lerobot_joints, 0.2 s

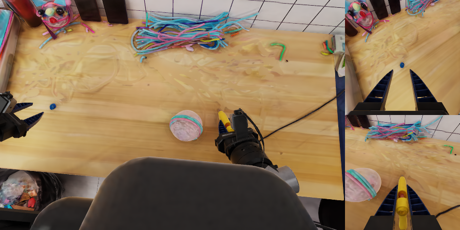R joints 20 -24 21 -125 173 -44 97, 323 -163 67, 69 22 -68, 30 -95 0, 24. L joints 15 47 20 -79 -83 -59 -10, 308 458 75, 59 -39 -71, -55 -84 0, 46. Camera 123 -8 906, 24 2 -97, 9 -100 0
{"right_j1.pos": 19.6, "right_j2.pos": -24.3, "right_j3.pos": 20.6, "right_j4.pos": -125.3, "right_j5.pos": 173.5, "right_j6.pos": -44.4, "right_j7.pos": 97.4, "right_grip.pos": 23, "left_j1.pos": 15.4, "left_j2.pos": 46.9, "left_j3.pos": 20.3, "left_j4.pos": -78.9, "left_j5.pos": -82.6, "left_j6.pos": -58.9, "left_j7.pos": -9.5, "left_grip.pos": 45}

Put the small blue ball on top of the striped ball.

{"right_j1.pos": 19.5, "right_j2.pos": -24.2, "right_j3.pos": 20.7, "right_j4.pos": -124.5, "right_j5.pos": 173.4, "right_j6.pos": -43.8, "right_j7.pos": 97.3, "right_grip.pos": 0, "left_j1.pos": 12.5, "left_j2.pos": 45.8, "left_j3.pos": 18.3, "left_j4.pos": -75.7, "left_j5.pos": -83.5, "left_j6.pos": -58.0, "left_j7.pos": -8.1, "left_grip.pos": 45}
